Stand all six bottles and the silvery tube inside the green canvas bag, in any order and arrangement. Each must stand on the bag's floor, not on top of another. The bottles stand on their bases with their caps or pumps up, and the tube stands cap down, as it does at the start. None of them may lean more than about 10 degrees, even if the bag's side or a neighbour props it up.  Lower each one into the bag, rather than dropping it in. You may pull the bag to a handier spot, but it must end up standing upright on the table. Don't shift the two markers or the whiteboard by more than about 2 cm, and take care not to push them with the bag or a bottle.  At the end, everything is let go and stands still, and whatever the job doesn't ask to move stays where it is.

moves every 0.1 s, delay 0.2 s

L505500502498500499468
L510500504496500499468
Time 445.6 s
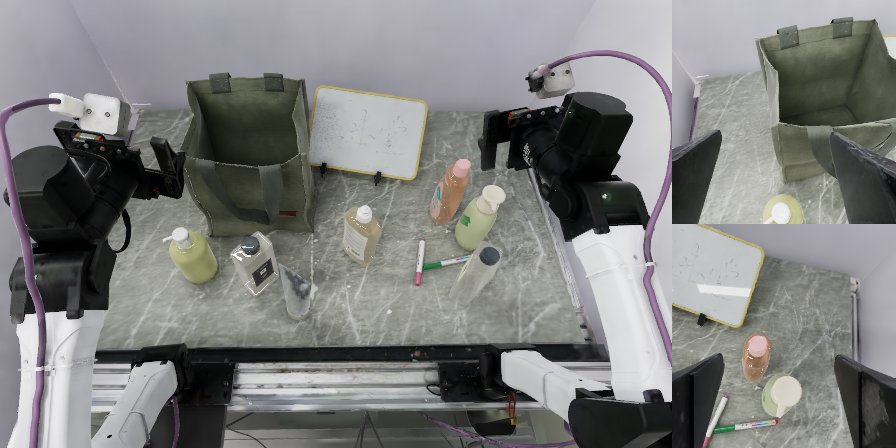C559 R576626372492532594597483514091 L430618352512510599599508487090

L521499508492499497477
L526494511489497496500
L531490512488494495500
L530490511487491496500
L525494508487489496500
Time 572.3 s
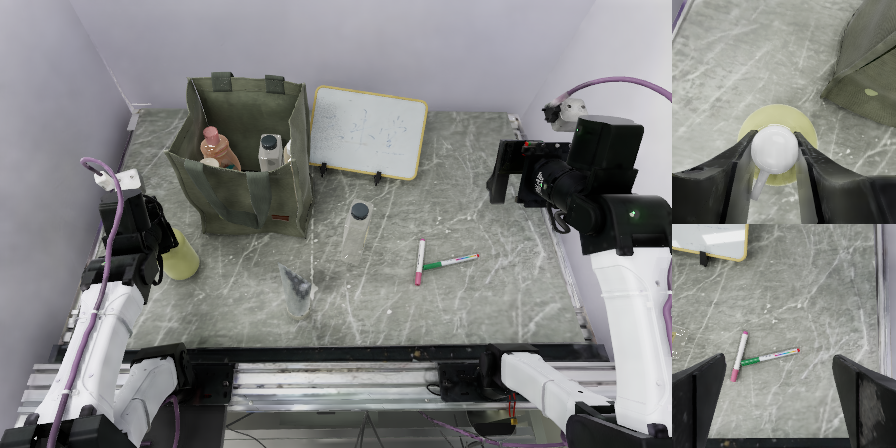C559 R580636354499557582600498503088 L412678348471558576592496539030

L489496498501494504490
L492496499501496503490
L495496500501498502490
L499496502
L500496502
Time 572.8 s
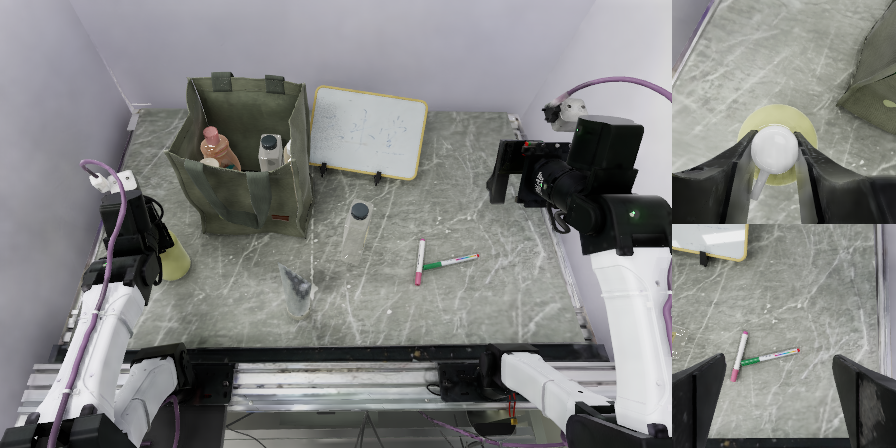C559 R580636354499557582600498503088 L409678347463557573589501545030

L501496502
L501497502
L501497502
L501497502
L501498501
L501498501
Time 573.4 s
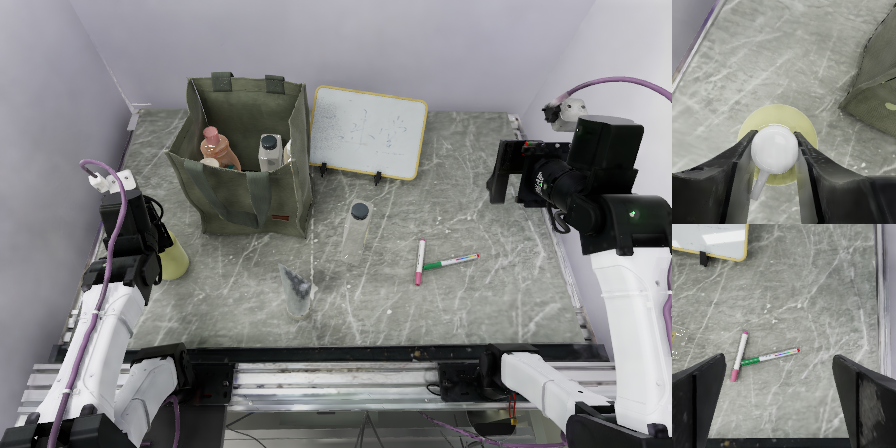C559 R580636354499557582600498503088 L408678347462556573589501546030

L501498501
L501498501
L501498501
L501498501
L501498501
L501498501
L500501500
L500504500
L500504500500500500538
L499505499499499500538
L500506498498499500535
L500515493494499499500
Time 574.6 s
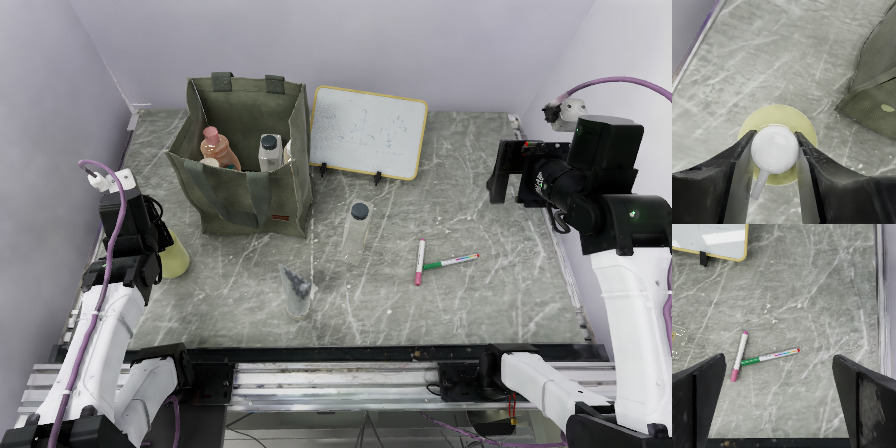C559 R580636354499557582600498503088 L408676348462553576589499545048

L501520490491499499500
L500522488490499499500
L501522488490500499500
L500522488490499499500
L501520489491499499500
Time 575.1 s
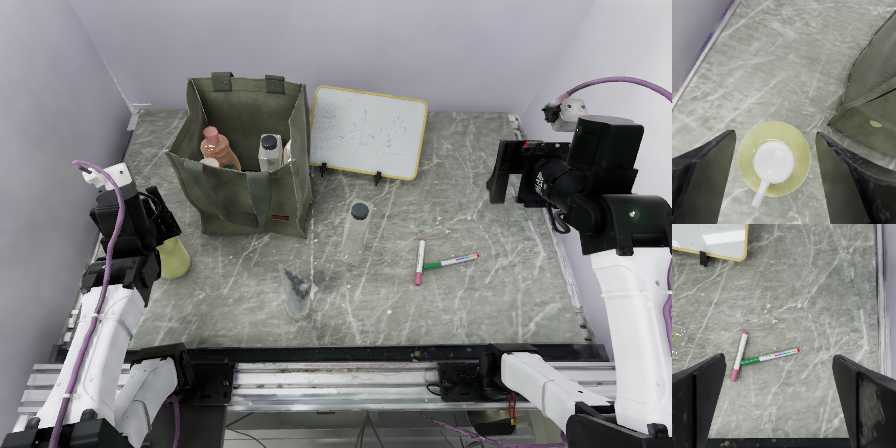C559 R580636354499557582600498503088 L408673350462549578589498545067

L501509490492500499500
L501497492494500499500
L501477495497500499500
L501458500
L500450502501501500500
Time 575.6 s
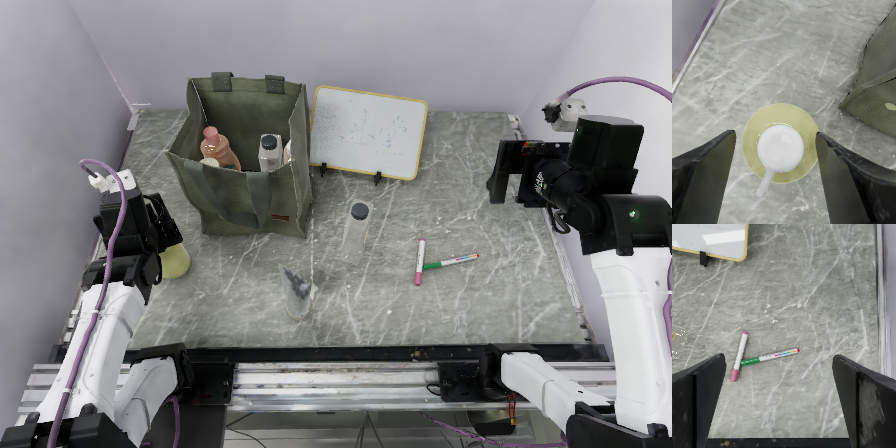C559 R580636354499557582600498503088 L408677347462557573589501546067

L501455500498502499500
L502472497491504497500
L504483495486506496500
L504494494482509494500
L505501493479511493500
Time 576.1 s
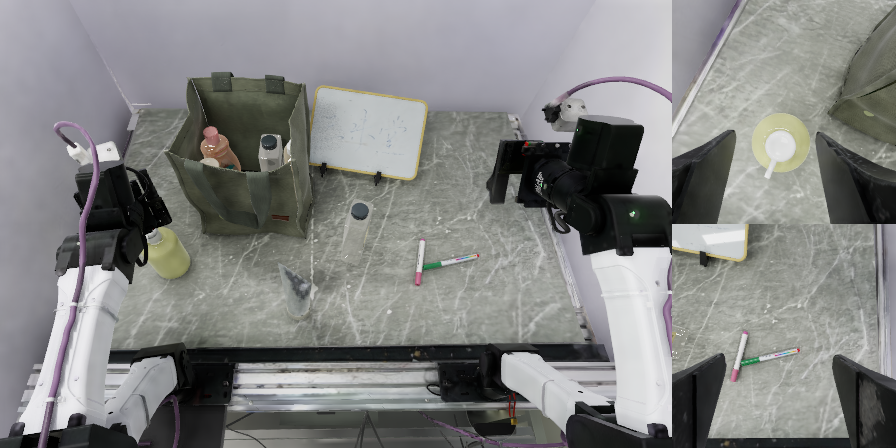C559 R580636354499557582600498503088 L408661348463558572589502545067

L505505493478513492500
L507507493478514491500
L507508492479514490500
L507508492480514490500
L507507492481514490500
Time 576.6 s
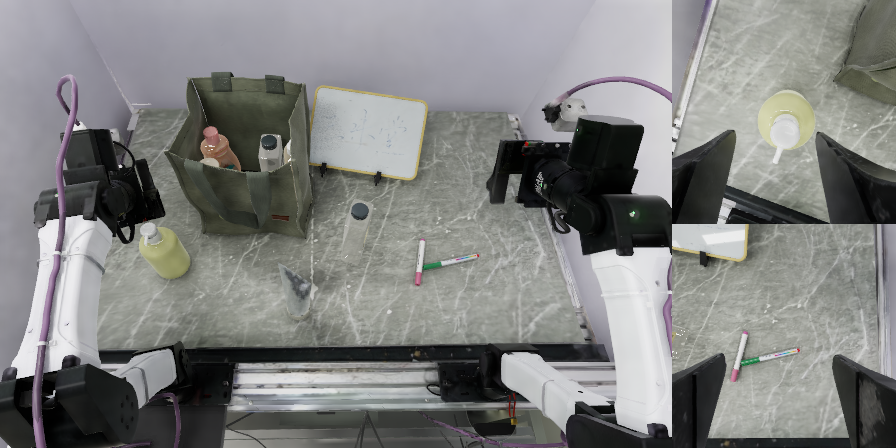C559 R580636354499557582600498503088 L407662348474577558593505535067

L507507493482514490500
L507503493488511492500
L506500494493507494500
L506497494498505496500
L504494497500503497500
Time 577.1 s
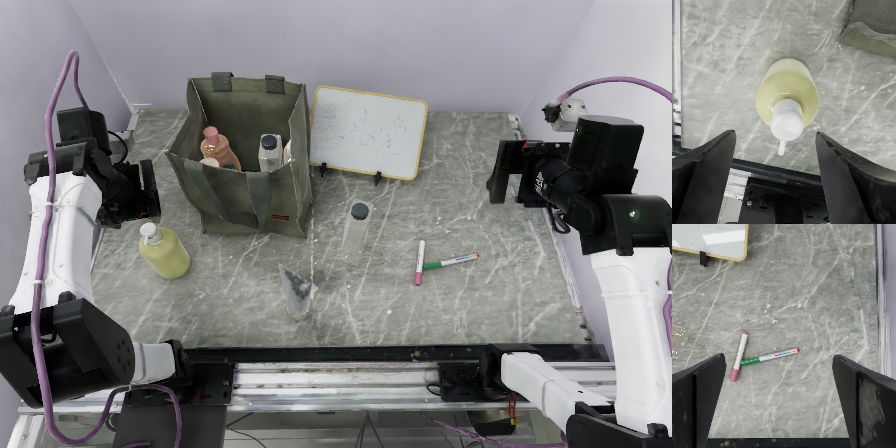C559 R580636354499557582600498503088 L408666347487591540597504523067

L503493500501502497500
L503493500502502498500
L502494501502502498500
L502497500
L501498500
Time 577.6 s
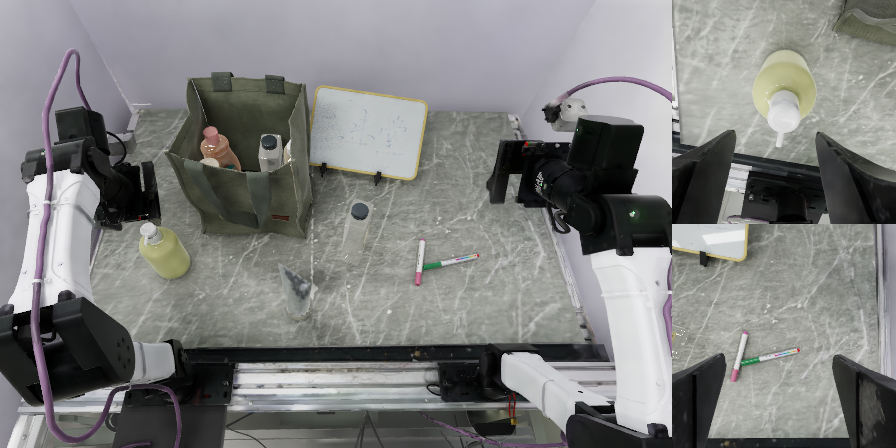C559 R580636354499557582600498503088 L408665346490592539598502520067

L500498501
hold
hold
hold
hold
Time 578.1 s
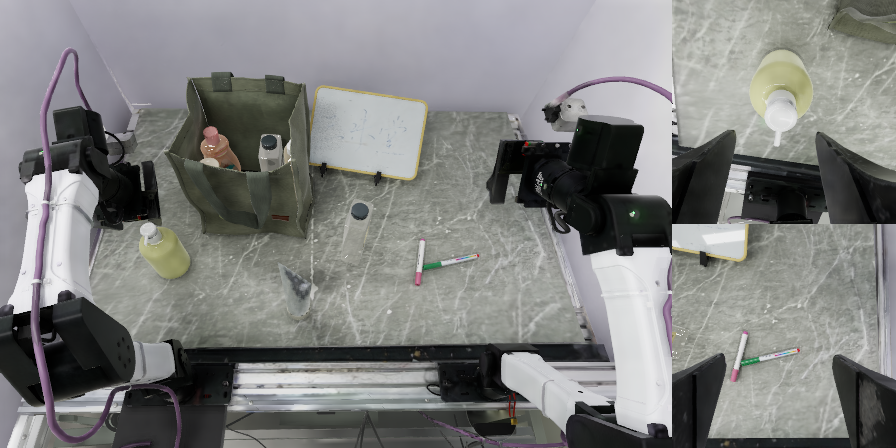C559 R580636354499557582600498503088 L409665346492591540598500519067

L500504500
L500509500
L501518501500498500500
L502526501
L502526500
L501524502500497500500
L501520504502497501500
L501519503502497501500
L502518502501497501500
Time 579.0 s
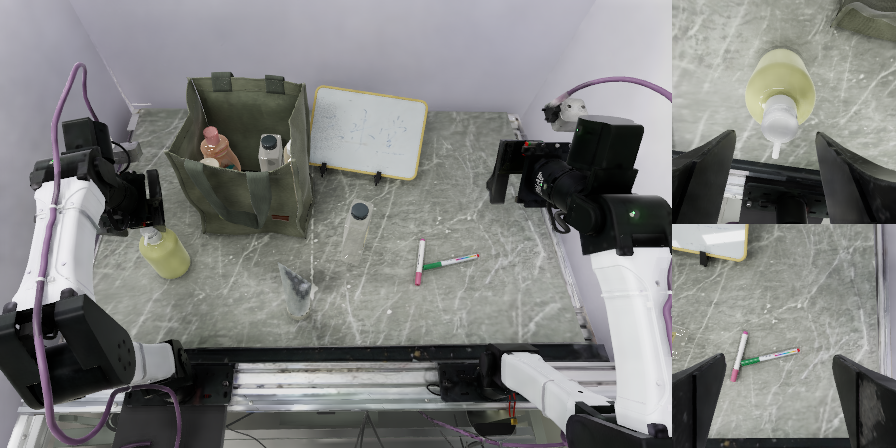C559 R580636354499557582600498503088 L409671346492592539598500519067

L501516502501497501500
L501516502501497501500
L501516501501497501500
L501516501501497501500
L501512501
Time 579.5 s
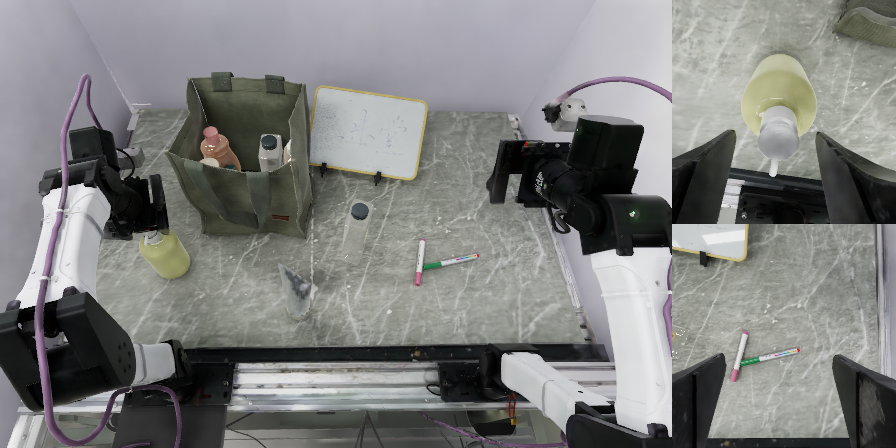C559 R580636354499557582600498503088 L409675346492591540598499521067

L501510501
L501508500
L501508499
L502508498
L502508498
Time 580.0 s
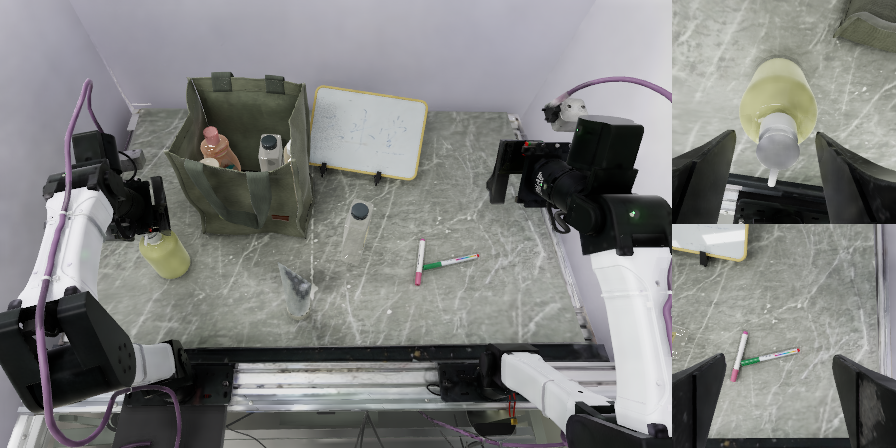C559 R580636354499557582600498503088 L409677347492591541598499522067

L501507498
L500504500
hold
hold
hold
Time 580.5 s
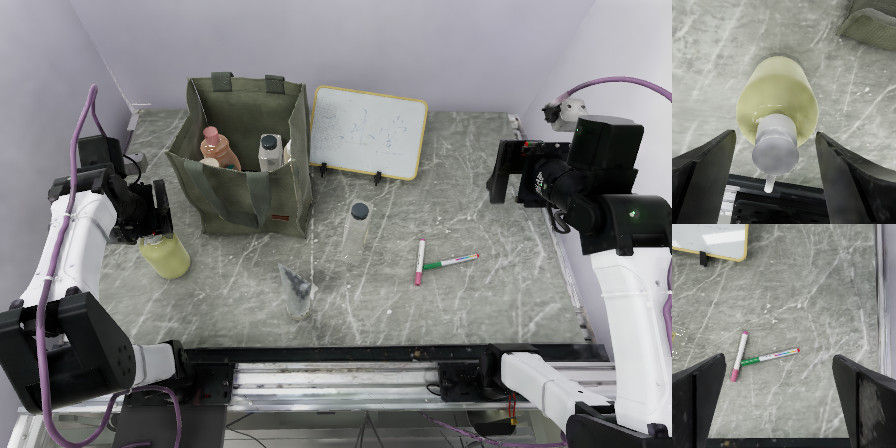C559 R580636354499557582600498503088 L410679346490591540597500523067

hold
hold
L501500499499501500460
L501500499499501500460
L501500499499501500460
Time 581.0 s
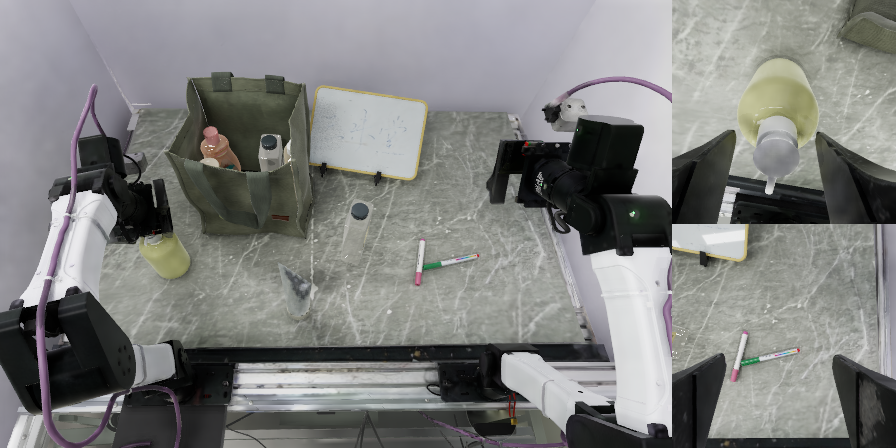C559 R580636354499557582600498503088 L409679347490591540597500524062

L500500499499500500470
L500500499499500500471
L500500499499500500471
hold
hold
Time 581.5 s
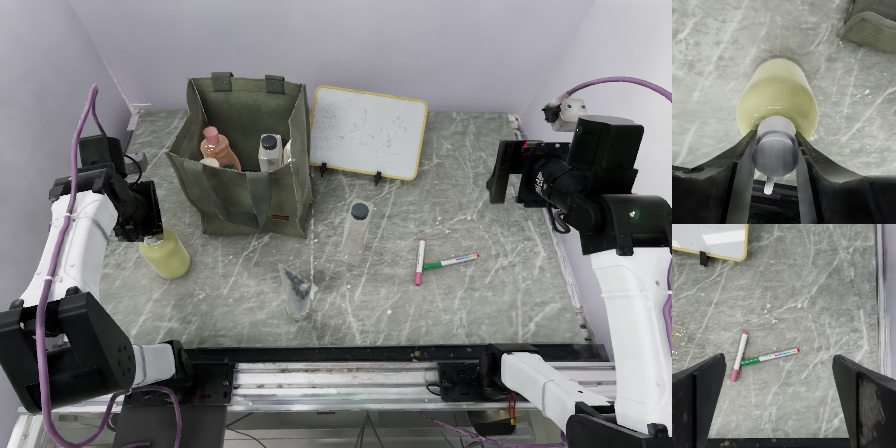C559 R580636354499557582600498503088 L410679347490591540597500523030

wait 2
L500492501501500500490
L500485502
L500469502502499500490
L500454504
L498446509505499501490
L498446510506499502490
L498464507505499501490
L499481503
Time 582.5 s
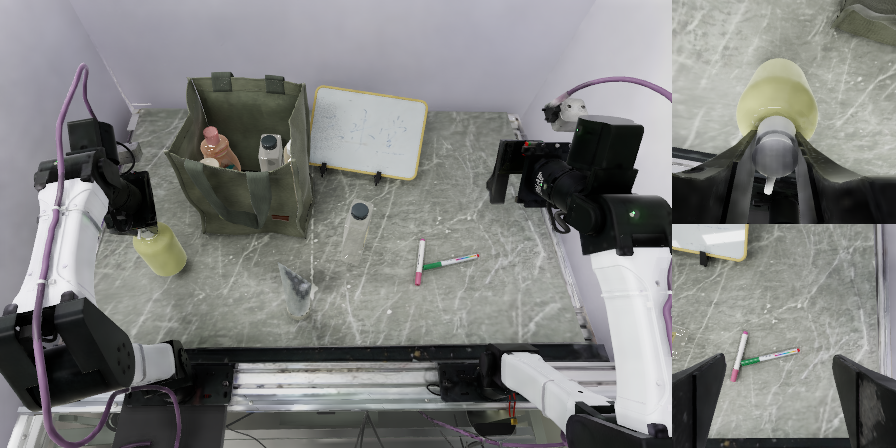C559 R580636354499557582600498503088 L410668346490592539597501523030

L499491503
L498492505503499500490
L497490509505499501490
L497490510506499501490
L497489510506499501490
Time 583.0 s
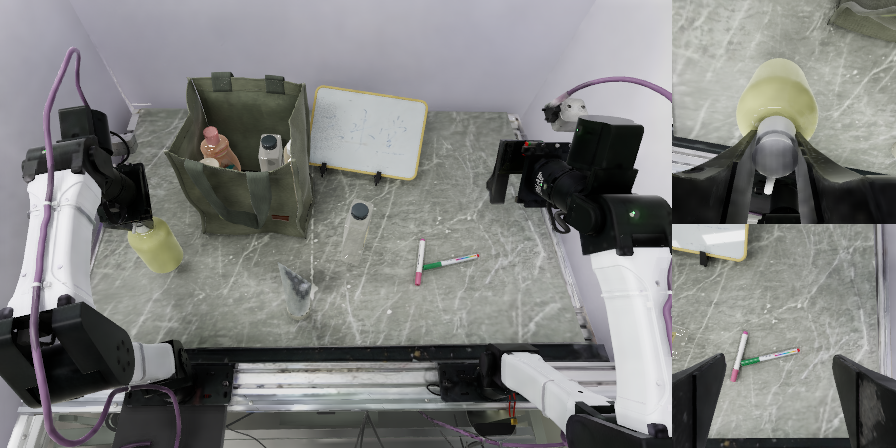C559 R580636354499557582600498503088 L410664345490592537597501523030

L497490510505499501490
L498492509505500501490
L499496507503500500490
L499499504
hold
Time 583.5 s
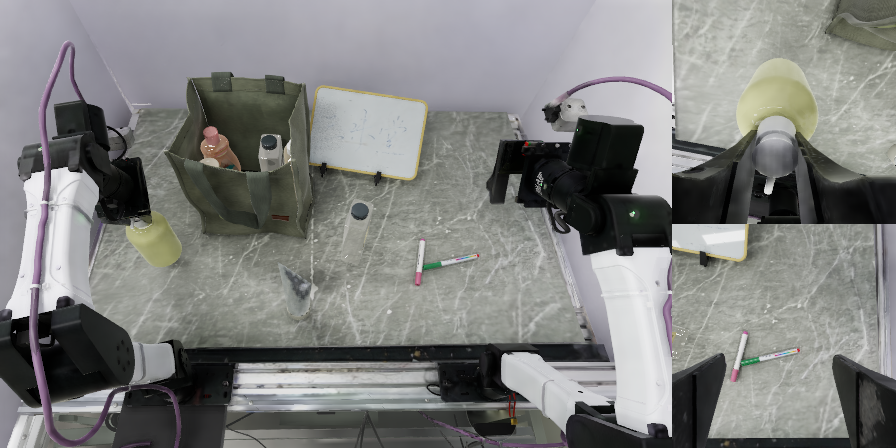C559 R580636354499557582600498503088 L410661346489591541597501524030

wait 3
L500493500
L500486500
L498470502504500501490
L497460502505500502490
L497449502508500503490
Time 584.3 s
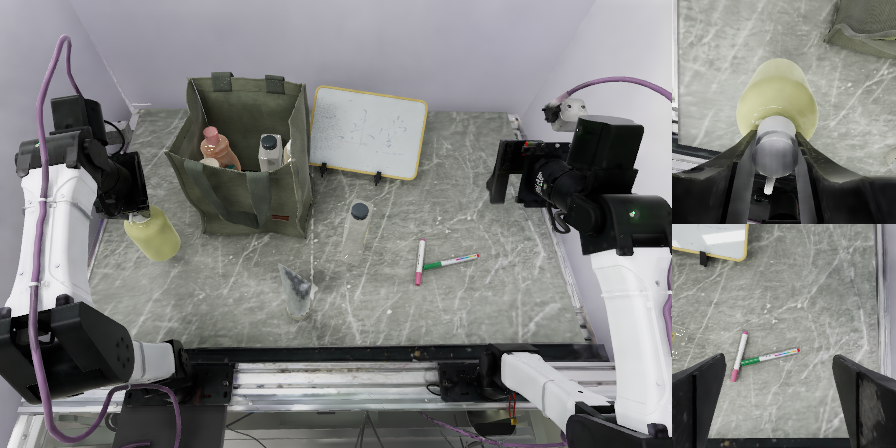C559 R580636354499557582600498503088 L409659349489589543597501524030

L496442502510500504490
L496439503511500505490
L497438503512500505490
L499439504513501506490
L501440505514501506490
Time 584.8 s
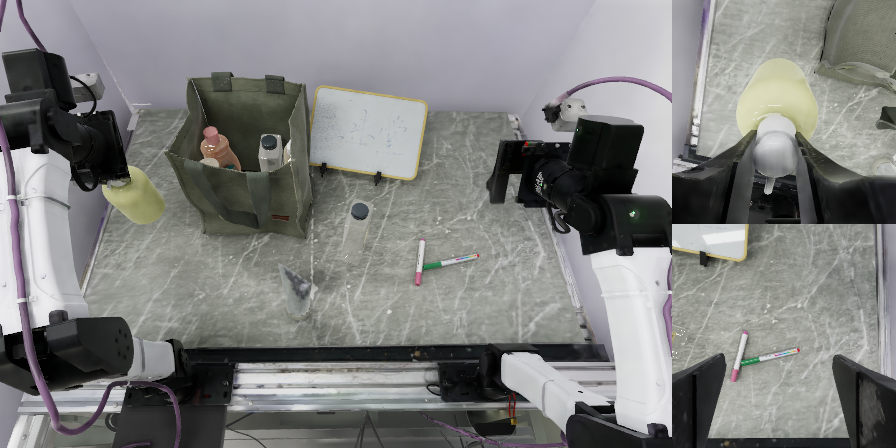C559 R580636354499557582600498503088 L408635353484580559597501524030

L506440506516502505490
L512440508517503505490
L520447508516504503490
L526454509515504501490
L533468509512505499490
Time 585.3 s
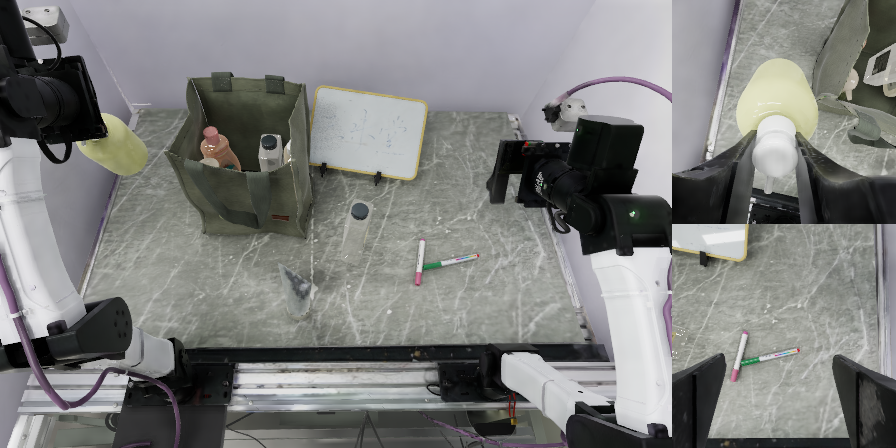C559 R580636354499557582600498503088 L410610356482564575598502522030

L537477510510505497490
L528485508507503497490
L528490511505503496490
L530493514505503496490
L529494514504503496490
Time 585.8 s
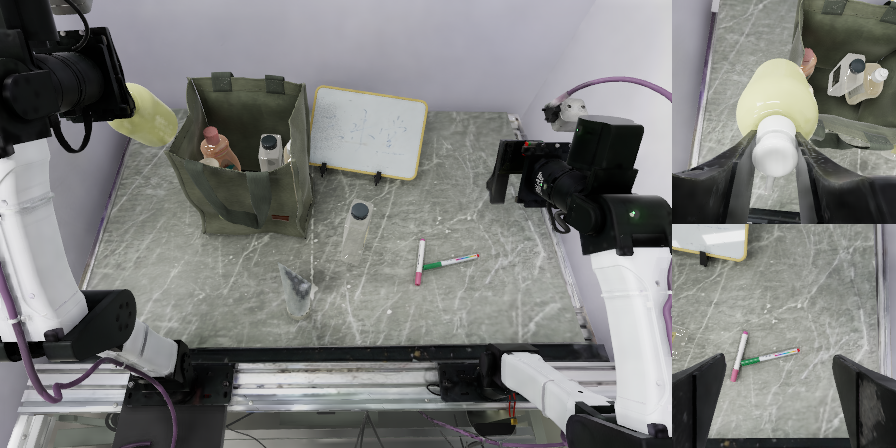C559 R580636354499557582600498503088 L424601358492556583599498511030

L534500517503504495490
L534505520501504495490
L530507520501503496490
L529515524499502497490
L527521528497502497490
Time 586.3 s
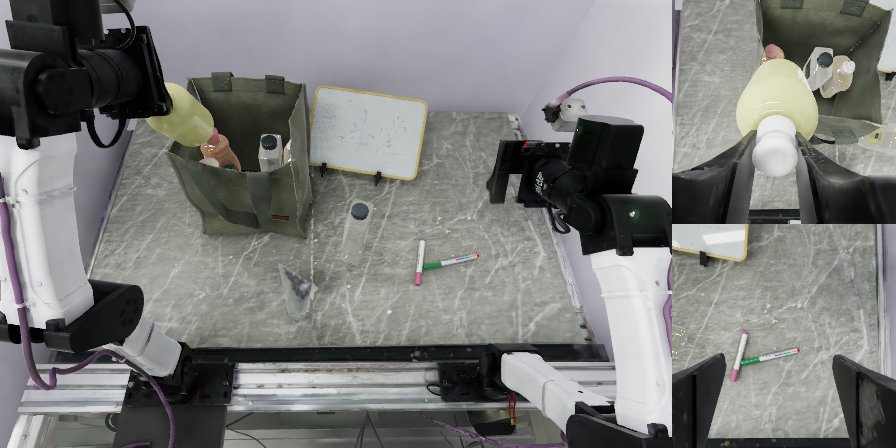C559 R580636354499557582600498503088 L437603361502558581600493503030

L526524532497501497490
L525525536497501498490
L526526537497501498490
L522520533499501498490
L524515531500501497490
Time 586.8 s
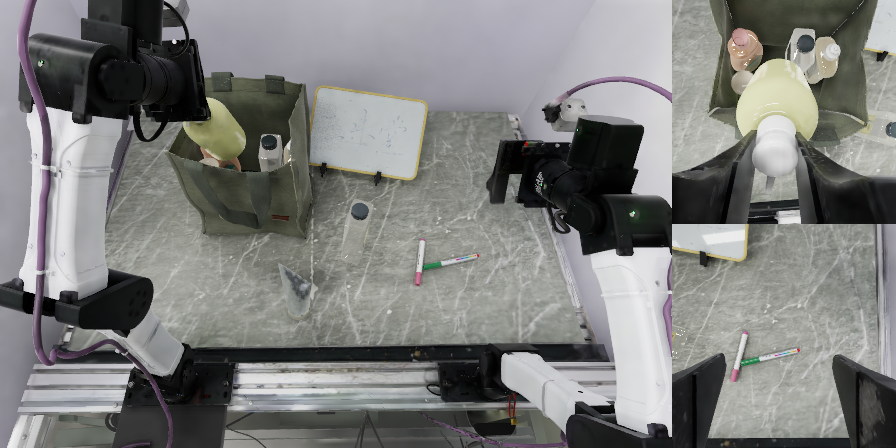C559 R580636354499557582600498503088 L447613367507567574600491498030

L525511529501500497490
L527511520499500497490
L527510511498500497490
L517503504
L509503496499499498490
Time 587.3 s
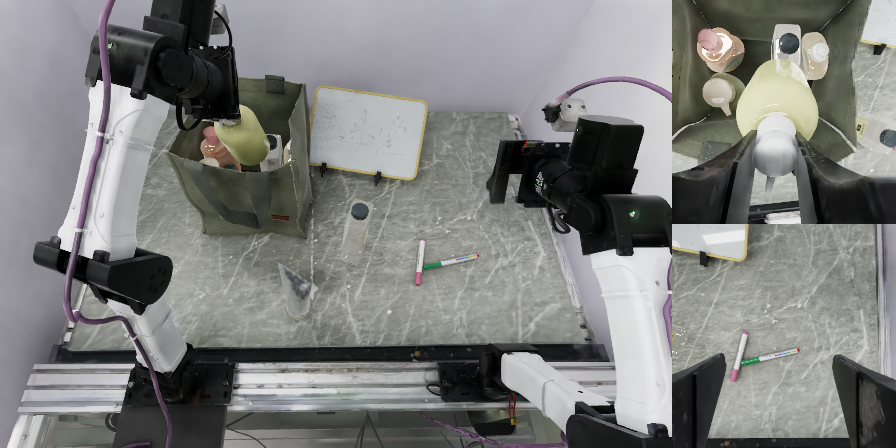C559 R580636354499557582600498503088 L457623376510574567599490496030

L504504493498498499490
L503508492497499500490
L502509492497499501490
L502511494497499501490
L501507496498499501490
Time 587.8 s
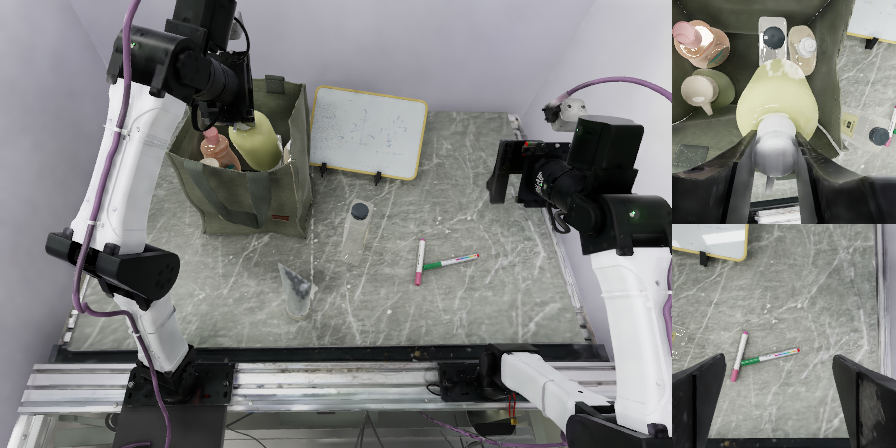C559 R580636354499557582600498503088 L461626375511576564599488497030

L500506499
L500506500500499501490
L500508501
L500507503500499501490
L501502503
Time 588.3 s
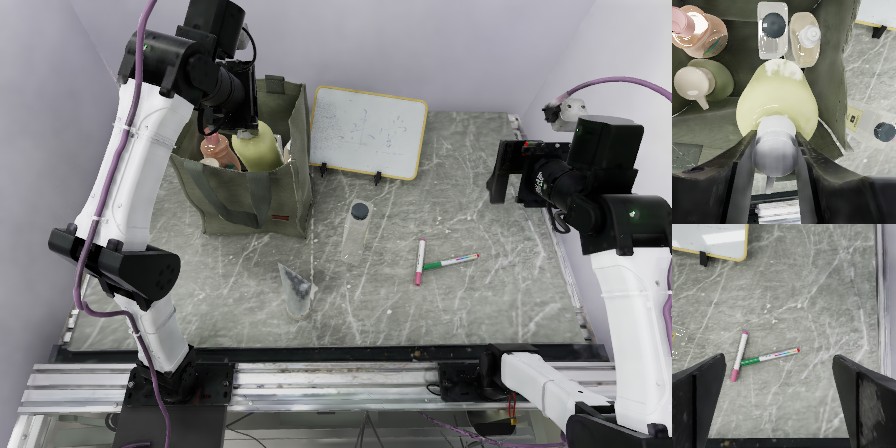C559 R580636354499557582600498503088 L462630375511579560599489497030

L501499503
L501499503
L501499503
L501499503
L500499503
L500498502
L499497501
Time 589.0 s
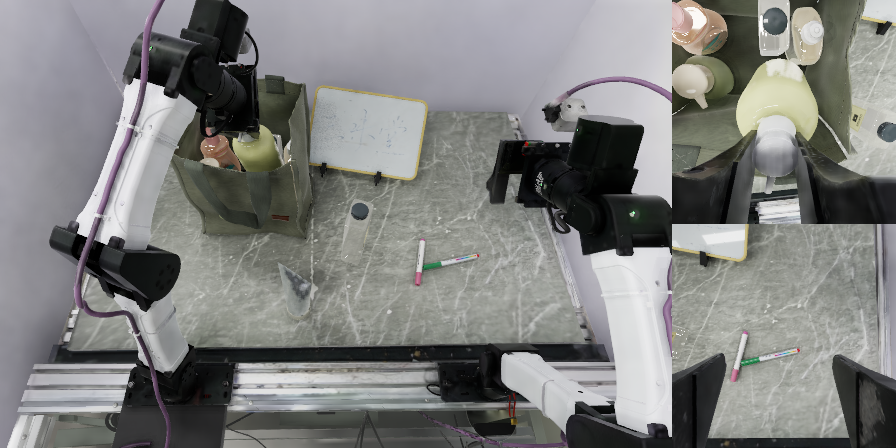C559 R580636354499557582600498503088 L462632375510580559599489497030

L498495500
L498495499
L498495498
L499496497
L499496497
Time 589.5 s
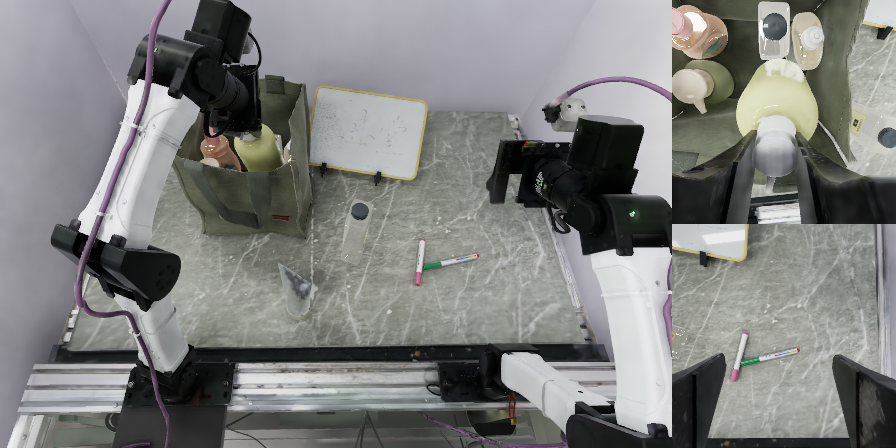C559 R580636354499557582600498503088 L462633376509580560599490498030

L499498498
hold
hold
hold
hold
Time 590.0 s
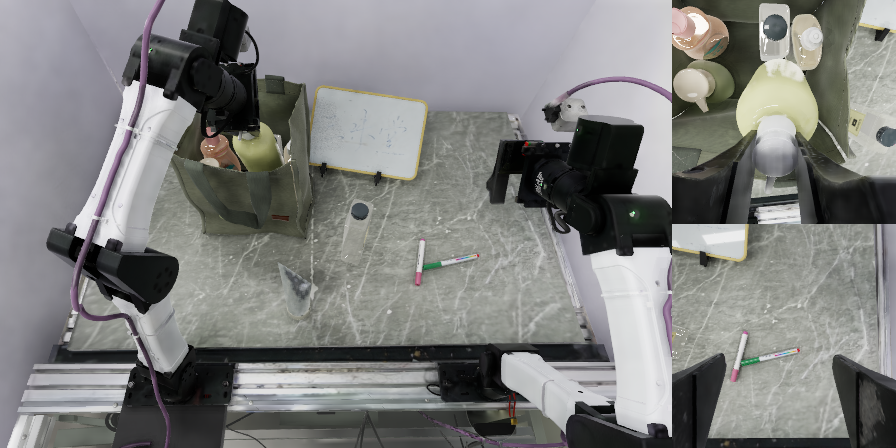C559 R580636354499557582600498503088 L462631375510579561599490498030

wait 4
L501509502498500501490
L502515504496500501490
L504522506495500502490
L505524508495500501490
L506529510494500502490
L506531511493501502490
L507532512493501502490
